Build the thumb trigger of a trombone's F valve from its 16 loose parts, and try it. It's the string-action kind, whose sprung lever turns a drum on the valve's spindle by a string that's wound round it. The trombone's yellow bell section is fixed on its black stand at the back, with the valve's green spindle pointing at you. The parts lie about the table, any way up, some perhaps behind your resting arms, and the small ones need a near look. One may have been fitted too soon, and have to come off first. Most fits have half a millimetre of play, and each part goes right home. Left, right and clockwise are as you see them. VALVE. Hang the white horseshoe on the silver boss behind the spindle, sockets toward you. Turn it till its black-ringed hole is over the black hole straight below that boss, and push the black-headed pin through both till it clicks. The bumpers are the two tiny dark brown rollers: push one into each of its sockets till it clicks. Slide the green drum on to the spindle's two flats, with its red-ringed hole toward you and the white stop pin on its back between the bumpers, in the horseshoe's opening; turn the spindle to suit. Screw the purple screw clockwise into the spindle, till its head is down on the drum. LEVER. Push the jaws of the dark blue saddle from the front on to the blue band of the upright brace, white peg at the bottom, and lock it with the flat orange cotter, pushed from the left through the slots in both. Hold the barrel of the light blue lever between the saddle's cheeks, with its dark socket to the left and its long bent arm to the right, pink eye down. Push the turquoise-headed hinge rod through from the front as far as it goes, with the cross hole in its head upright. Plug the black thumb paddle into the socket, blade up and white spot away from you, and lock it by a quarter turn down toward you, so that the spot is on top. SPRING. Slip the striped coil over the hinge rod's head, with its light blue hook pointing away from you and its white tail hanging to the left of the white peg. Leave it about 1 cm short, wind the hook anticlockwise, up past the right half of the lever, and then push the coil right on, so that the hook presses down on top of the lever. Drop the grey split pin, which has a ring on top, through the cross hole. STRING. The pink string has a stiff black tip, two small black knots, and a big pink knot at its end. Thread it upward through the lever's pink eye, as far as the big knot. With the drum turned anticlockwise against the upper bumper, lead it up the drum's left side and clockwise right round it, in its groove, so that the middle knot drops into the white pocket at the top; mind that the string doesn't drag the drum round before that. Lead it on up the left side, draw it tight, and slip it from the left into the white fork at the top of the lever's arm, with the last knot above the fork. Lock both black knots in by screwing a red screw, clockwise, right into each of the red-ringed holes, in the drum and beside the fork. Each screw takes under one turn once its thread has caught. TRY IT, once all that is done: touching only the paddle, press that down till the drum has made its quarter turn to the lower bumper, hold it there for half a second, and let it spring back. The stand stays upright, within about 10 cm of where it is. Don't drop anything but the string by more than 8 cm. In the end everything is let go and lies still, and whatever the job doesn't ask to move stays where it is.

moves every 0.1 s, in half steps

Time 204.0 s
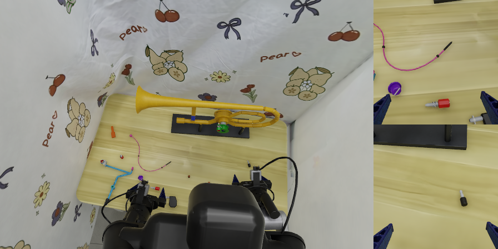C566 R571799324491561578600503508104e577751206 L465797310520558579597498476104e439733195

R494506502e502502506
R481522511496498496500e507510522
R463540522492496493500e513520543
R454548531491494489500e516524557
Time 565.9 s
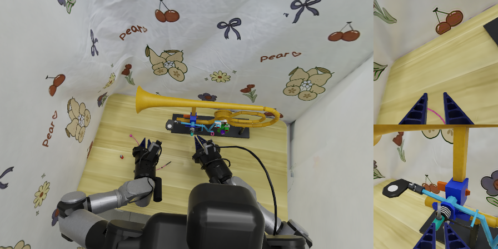C566 R512771360456518588590505544012e593755254 L455793365494537593582554484020e409735275

L455538525473480520500e524508531
L463542516469482520500e526508530
L471540510467486518500e526506530
L480542499463490514500e526504528
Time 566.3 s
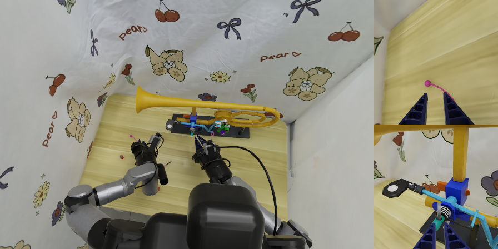C566 R512771360456518588590505544012e593755254 L447804366477558578576561477020e415736281

L492540493461494511500e526502528
L503536484458496507500e528500530
L515532477458500505500e528500530
L526526474460504501500e528500528
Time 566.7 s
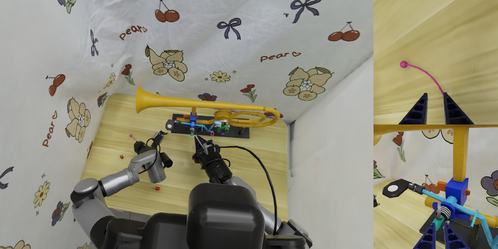C566 R512771360456518588590505544012e593755254 L449813360473579556573554458020e420736287

L534522468458508499500e528498526
L542516465460510495500e528498526
L550510465461512492500e528496524
L554504463463514490500e528496524
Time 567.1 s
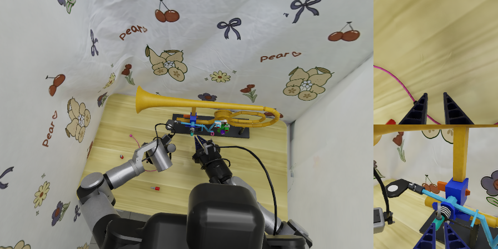C566 R512771360456518588590505544012e593755254 L459817351481593530570534437020e426736292

L556496464467514488500e523496521
L554492467471514488500e521496519
L552488469473516486500e519494517
L548486473477514485500e517496513
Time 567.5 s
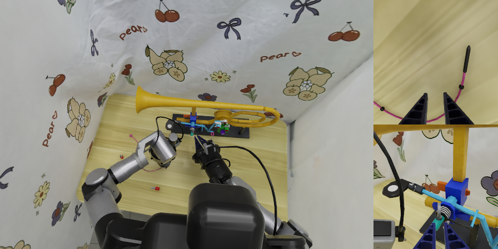C566 R512771360456518588590505544012e593755254 L470816343493599510563512424020e430735296

L541486477483512489500e515496511
L535488482485510491500e513496509
L525490488490508493500e510496507
L514492495496504496500e504498504
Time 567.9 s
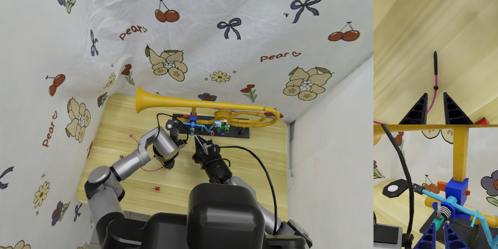C566 R512771360456518588590505544012e593755254 L476814339499600501558501419020e432735297

L506496498e502500502
L504498500
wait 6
L500504502
L500508502
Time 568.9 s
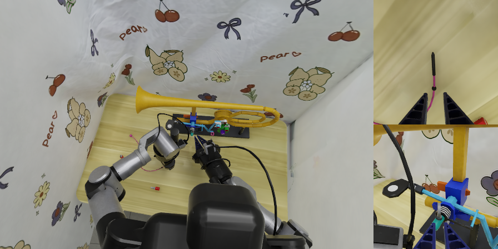C566 R512771360456518588590505544012e593755254 L477814339500600500558500419020e433735297

L500510502
L500512502
L500514500
L500514500
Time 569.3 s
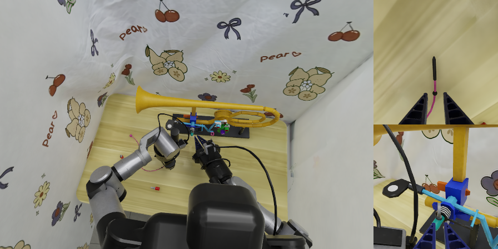C566 R512771360456518588590505544012e593755254 L477816340500600500558500419020e434735297

L498514500
L498514500
L498512500e500494504
L498512498e498494504
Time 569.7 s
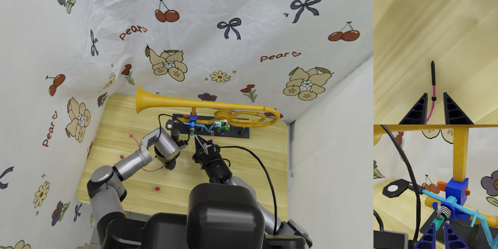C566 R512771360456518588590505544012e593755254 L478818340500600500558500419020e434735298

L496512502
L498514500
L498512500
L498512498
